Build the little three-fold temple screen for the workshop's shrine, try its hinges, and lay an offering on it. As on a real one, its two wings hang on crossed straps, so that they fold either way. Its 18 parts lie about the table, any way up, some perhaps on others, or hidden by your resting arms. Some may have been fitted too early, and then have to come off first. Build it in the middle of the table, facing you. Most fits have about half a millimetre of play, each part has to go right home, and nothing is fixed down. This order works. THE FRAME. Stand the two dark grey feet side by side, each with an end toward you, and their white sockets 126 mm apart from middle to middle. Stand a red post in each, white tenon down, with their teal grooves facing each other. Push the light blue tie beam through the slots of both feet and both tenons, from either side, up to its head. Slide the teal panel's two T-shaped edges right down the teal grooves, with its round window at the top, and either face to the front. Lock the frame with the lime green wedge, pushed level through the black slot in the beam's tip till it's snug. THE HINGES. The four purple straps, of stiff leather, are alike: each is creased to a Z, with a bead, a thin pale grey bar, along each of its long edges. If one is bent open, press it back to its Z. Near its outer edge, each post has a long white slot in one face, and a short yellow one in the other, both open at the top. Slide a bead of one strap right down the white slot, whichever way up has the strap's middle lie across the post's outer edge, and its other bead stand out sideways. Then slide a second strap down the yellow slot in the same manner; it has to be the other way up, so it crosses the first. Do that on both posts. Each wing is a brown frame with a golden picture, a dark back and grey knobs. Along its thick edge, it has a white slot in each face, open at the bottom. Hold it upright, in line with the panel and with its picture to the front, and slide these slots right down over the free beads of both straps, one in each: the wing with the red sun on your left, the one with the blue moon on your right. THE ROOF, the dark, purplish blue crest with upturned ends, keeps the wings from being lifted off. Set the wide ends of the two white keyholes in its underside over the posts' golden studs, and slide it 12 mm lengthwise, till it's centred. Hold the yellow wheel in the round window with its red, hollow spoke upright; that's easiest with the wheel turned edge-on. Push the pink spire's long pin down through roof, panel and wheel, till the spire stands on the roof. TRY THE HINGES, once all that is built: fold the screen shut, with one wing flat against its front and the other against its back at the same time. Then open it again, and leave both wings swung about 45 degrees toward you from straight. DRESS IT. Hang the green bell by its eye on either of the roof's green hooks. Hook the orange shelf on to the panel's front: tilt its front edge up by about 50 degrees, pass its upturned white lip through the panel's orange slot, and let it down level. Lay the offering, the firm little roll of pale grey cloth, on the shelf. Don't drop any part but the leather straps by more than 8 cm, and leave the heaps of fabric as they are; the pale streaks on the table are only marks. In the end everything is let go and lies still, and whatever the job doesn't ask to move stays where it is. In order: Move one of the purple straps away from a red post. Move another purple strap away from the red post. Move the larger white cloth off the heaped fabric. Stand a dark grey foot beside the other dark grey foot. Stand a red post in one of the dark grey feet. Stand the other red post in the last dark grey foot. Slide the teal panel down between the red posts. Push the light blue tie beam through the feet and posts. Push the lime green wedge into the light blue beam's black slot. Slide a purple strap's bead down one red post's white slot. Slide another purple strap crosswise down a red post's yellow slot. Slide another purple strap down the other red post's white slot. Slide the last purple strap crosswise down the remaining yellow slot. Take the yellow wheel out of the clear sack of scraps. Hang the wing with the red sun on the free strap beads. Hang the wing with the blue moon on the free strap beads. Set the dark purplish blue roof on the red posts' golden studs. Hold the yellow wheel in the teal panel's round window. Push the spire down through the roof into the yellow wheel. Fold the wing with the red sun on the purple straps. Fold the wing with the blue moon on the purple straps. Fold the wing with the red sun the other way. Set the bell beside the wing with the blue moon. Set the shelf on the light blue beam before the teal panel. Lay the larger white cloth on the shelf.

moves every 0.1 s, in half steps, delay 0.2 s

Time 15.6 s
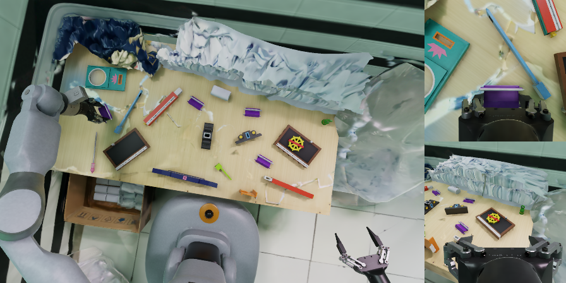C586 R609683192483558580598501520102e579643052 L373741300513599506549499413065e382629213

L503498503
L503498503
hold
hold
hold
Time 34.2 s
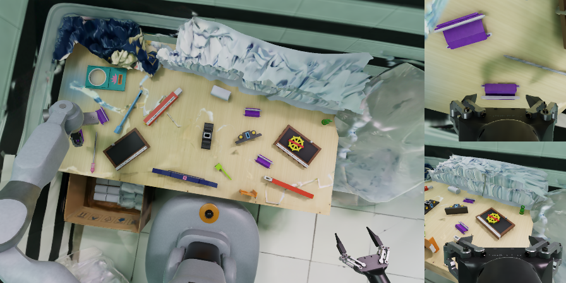C586 R609683192483558580598501520102e579643052 L348738278456589490523500403092e378622209

L497500497
L497500497
L497500497
hold
hold
hold
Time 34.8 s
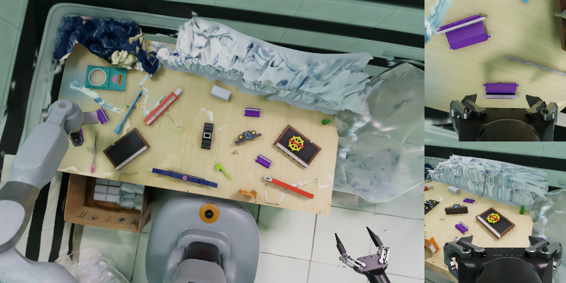C586 R609683192483558580598501520102e579643052 L348739277456589489523499403092e378621209

hold
L507498509501506503500e503498503
L530494532501522507500e513492510
L568488562503544514500e528486520
L612480591506566517500e541478527
L656476605508582518500e551472529
L699470605507592520500e559468530
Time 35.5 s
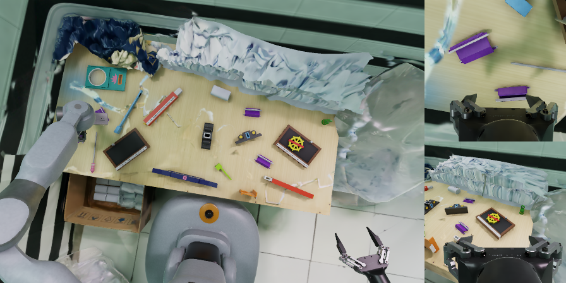C586 R609683192483558580598501520102e579643052 L358736289446584507493503400092e383618212

L738468590510600519500e565466531
L769470566511604515500e565464526
L776474528507600514500e563466521
L762482492504590510500e560468518
L729484468504578506500e551472512
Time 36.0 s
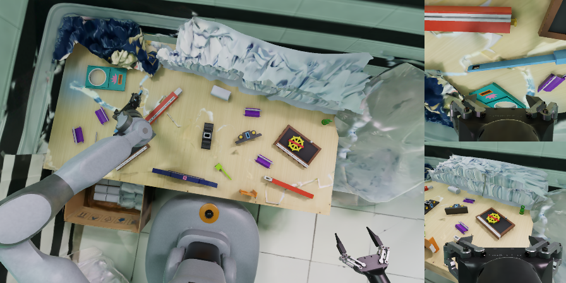C586 R609683192483558580598501520102e579643052 L418726311463571560417504444092e397610219

L675490457503560503500e538478507
L603498464501534503500e524488503
L538502481499512502500e510496502
L509500495
hold
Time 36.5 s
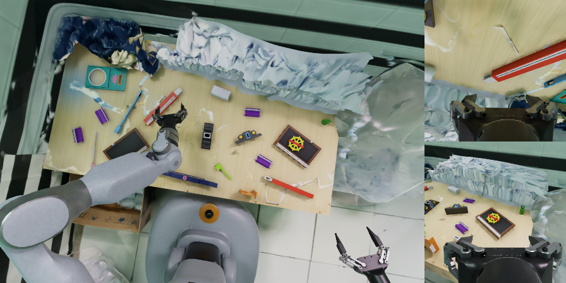C586 R609683192483558580598501520102e579643052 L455724305490568573401501486092e407606222

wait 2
L530504512501510498500e505510504
L597514537501530498500e521536517
L666530554500548500500e542568530
L701542554499556502500e557592536
L686552537497552503500e557602530
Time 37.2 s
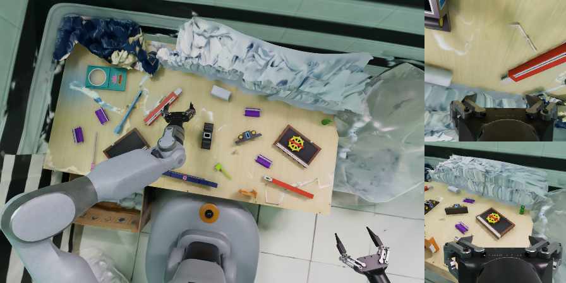C586 R609683192483558580598501520102e579643052 L474726311506568573400501508092e411612224

L640552522495538502500e548592520
L579538513496520500500e532562511
L529518508498506499500e514528503
L502504505
L499502502
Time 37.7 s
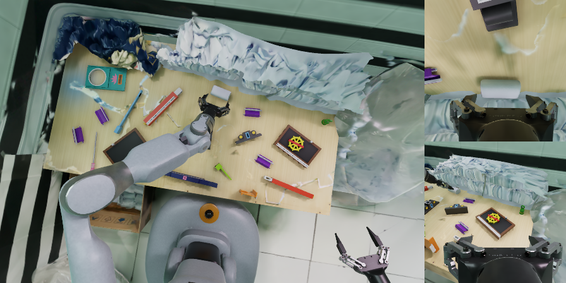C586 R609683192483558580598501520102e579643052 L504736316526570566407499537092e421630229

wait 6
L501506503505502498509
L503514508513502495509
L502526512508500497507
L503532514
L508518523
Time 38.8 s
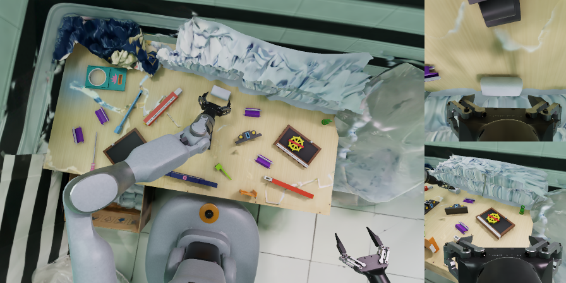C586 R609683192483558580598501520102e579643052 L505739317529566570408500538100e422633229

L505516519
L505514515
L503508510
L503506508
L503506508
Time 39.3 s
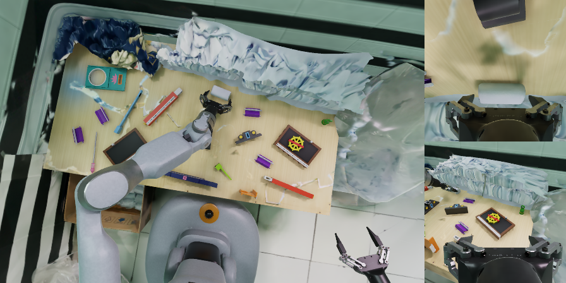C586 R609683192483558580598501520102e579643052 L507743322528566570408499538101e425637229

L504508506
L503506508e514498502
L504506506e516498502
L501504509
L499502508
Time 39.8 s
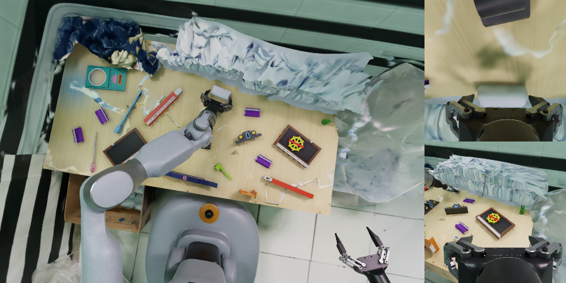C586 R609683192483558580598501520102e579643052 L508745323529566569408500538101e428638229

L498504504499500502460
L500504500499500502460
L500500500500500500460
L500502500500500500460
L498502499500500500460
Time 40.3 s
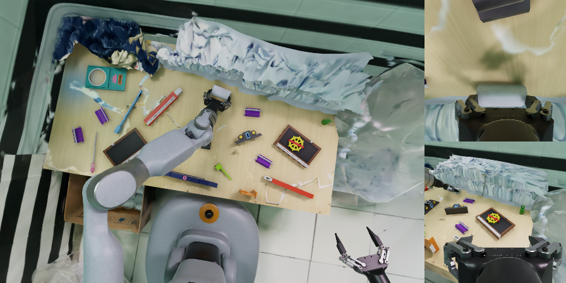C586 R609683192483558580598501520102e579643052 L508745324528566570408499538081e429638230

L498502499500500500460
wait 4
L499482502e496486500
L497434507e485452500
L493366512501498498490e471406497
L490308509e458368487
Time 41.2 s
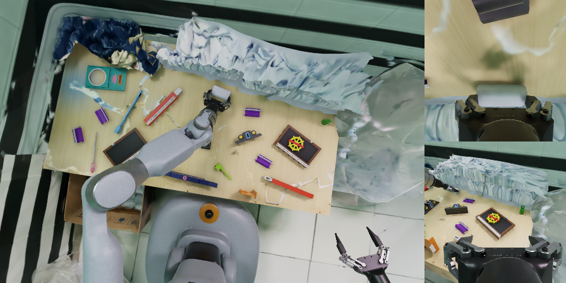C586 R609683192483558580598501520102e579643052 L507742324528567569408499538081e426631229

L490280487e449348471
L492278462e445346454
L491292442e444358441
L489322431e448380436
L491364436504504502490e459408442
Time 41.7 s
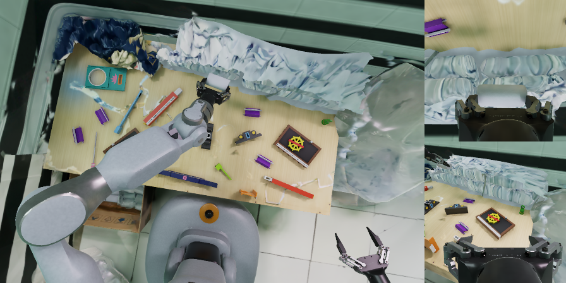C586 R609683192483558580598501520102e579643052 L503691318527567569407500536081e416602222

L497418455e475446460
L499466480e490478483
L500492496
hold
hold
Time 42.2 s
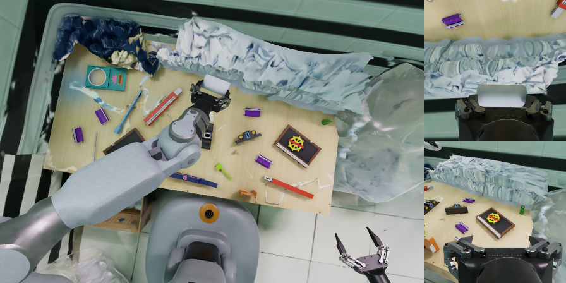C586 R609683192483558580598501520102e579643052 L502673309528566570408499538081e407588213

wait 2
L474508517499494497490e488508502
L395538563497478492490e459534505
L282590610493454486490e420568506
L166648625491434485490e390598499
L273608570494458493490e431564495
L226634535492454499490e427570483
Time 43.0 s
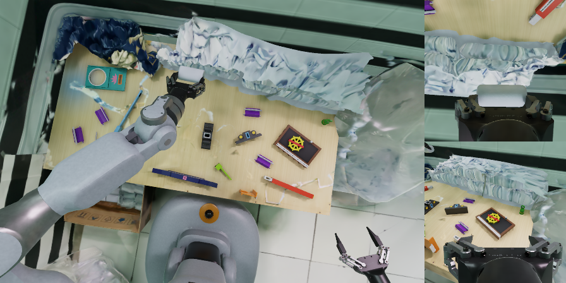C586 R609683192483558580598501520102e579643052 L462688328514566574401509511081e396598212

L120672510494438500490e400592464
L180648491491448505490e422570468
L204640438492456510490e434562460
L174628409495452511490e429564447
L227612406491460511490e445548456
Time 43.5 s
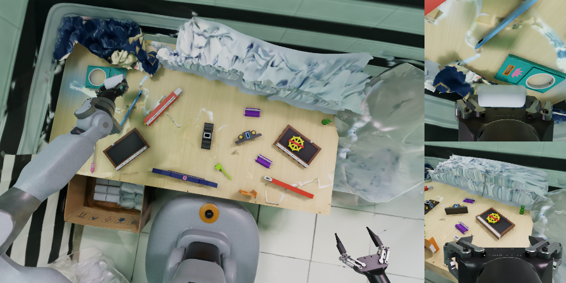C586 R609683192483558580598501520102e579643052 L393720329485569571405509471081e375616206

L311574412494474510490e464532466
L377536446499484508490e476522475
L400534449495486507490e482516480
L482508491
L509496510
